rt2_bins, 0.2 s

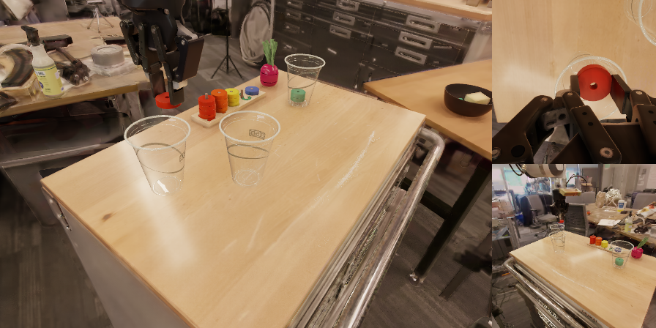R 685 210 155, -1 1 -100, -100 -5 1, 36. Camera 341 455 348, 49 -62 -62, -77 -64 4

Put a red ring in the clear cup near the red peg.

0 124 139 128 128 128 128 255
